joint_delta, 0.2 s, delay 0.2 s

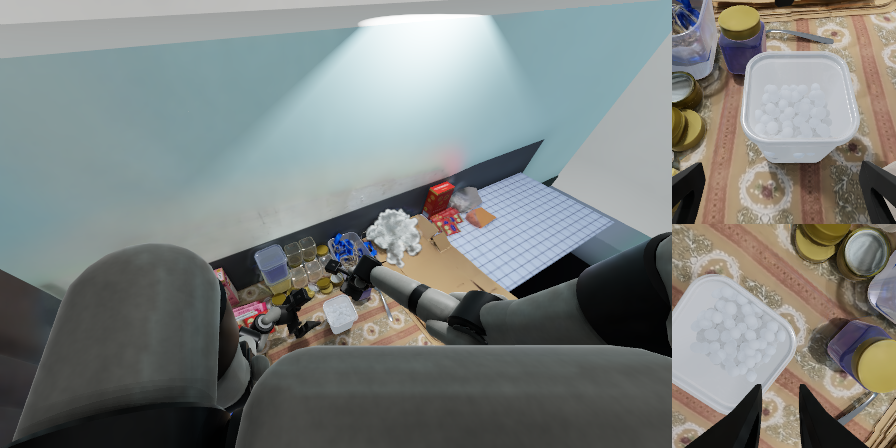R joints -11 -1 -42 -60 -22 45 -28, 472 21 179, 16 22 -96, 87 -49 4, 21. L joints 4 7 20 -41 -37 -43 -58, 413 146 149, 35 -76 -55, -91 -41 -1, 89. Torso joints 570. Base. Camera 67 59 934, 69 1 -72, 0 -100 -1

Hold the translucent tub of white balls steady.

R489500478488503521481501 L496500495501507490475500 T483 B500500500
